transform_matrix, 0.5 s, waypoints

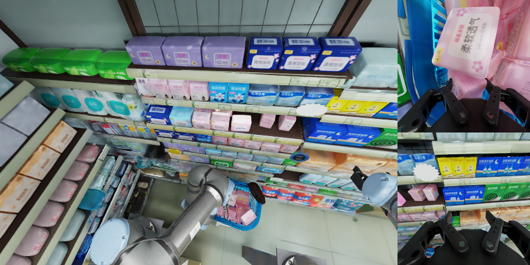R 382 -520 147, 90 -8 -42, -9 -100 0, 87. L 345 29 -583, 45 -6 -89, -89 6 -45, 80. Camera 73 -4 764, 52 19 -83, 20 -98 -10
right matrix: 0.421 -0.091 0.902 0.382 -0.036 -0.996 -0.083 -0.520 0.906 0.002 -0.423 0.147; gripper: 0.087
left matrix: -0.078 -0.892 0.446 0.345 -0.996 0.056 -0.063 0.029 0.031 -0.449 -0.893 -0.583; gripper: 0.080

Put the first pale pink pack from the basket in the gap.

right matrix: 0.421 -0.091 0.902 0.382 -0.036 -0.996 -0.083 -0.519 0.906 0.002 -0.423 0.147
left matrix: -0.078 -0.889 0.452 0.346 -0.997 0.058 -0.058 0.029 0.025 -0.455 -0.890 -0.582; gripper: 0.039
